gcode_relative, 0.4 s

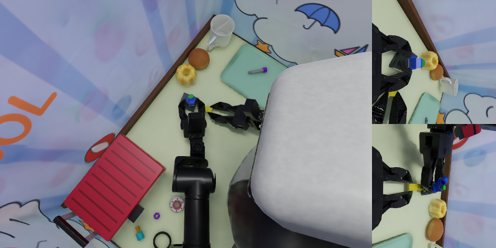R 249 -165 29, 83 17 -52, 20 -98 0, 21. L 339 -146 43, 57 -69 -44, -77 -63 -1, 45. Camera 200 85 871, 12 -17 -98, -82 -58 0

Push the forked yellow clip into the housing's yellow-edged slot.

T1 G91 G1 X7.7 Y0.7 Z0.5 A-0.1 B-0.1 C0.1 S8.4
T2 G91 G1 X0.0 Y0.0 Z0.0 A0.0 B0.0 C0.0 S33.3
